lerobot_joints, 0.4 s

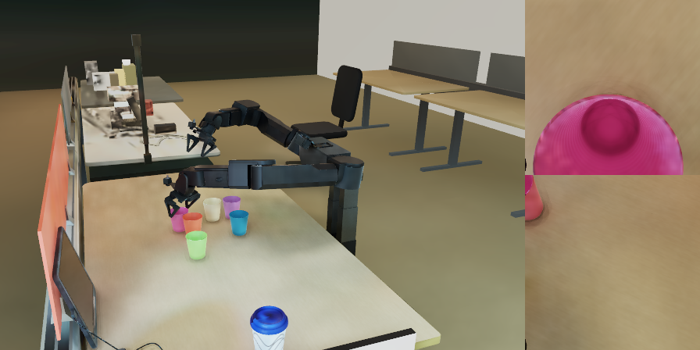R joints -123 58 107 -103 -106 -18 58, 608 -261 249, 58 27 -77, 42 -91 0, 99. L joints 97 -6 -106 48 104 -12 -63, 740 -20 88, 22 -28 -94, -79 -62 0, 99. Torso joints 180. Base. Camera 1051 1739 878, -33 -88 -34, -93 35 0
{"right_j1.pos": -123.0, "right_j2.pos": 58.5, "right_j3.pos": 107.2, "right_j4.pos": -103.2, "right_j5.pos": -106.5, "right_j6.pos": -18.1, "right_j7.pos": 58.0, "right_grip.pos": 99, "left_j1.pos": 97.3, "left_j2.pos": -6.0, "left_j3.pos": -106.2, "left_j4.pos": 48.0, "left_j5.pos": 104.4, "left_j6.pos": -11.6, "left_j7.pos": -62.7, "left_grip.pos": 99, "t1.pos": 180.0, "forward.pos": 0.0, "left.pos": 0.0, "turn_left.pos": 0.0}

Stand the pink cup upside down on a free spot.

{"right_j1.pos": -123.0, "right_j2.pos": 58.5, "right_j3.pos": 107.2, "right_j4.pos": -103.2, "right_j5.pos": -106.5, "right_j6.pos": -18.1, "right_j7.pos": 58.0, "right_grip.pos": 99, "left_j1.pos": 96.1, "left_j2.pos": -4.5, "left_j3.pos": -106.5, "left_j4.pos": 45.6, "left_j5.pos": 104.0, "left_j6.pos": -12.3, "left_j7.pos": -62.2, "left_grip.pos": 99, "t1.pos": 180.0, "forward.pos": 0.0, "left.pos": 0.1, "turn_left.pos": 0.0}
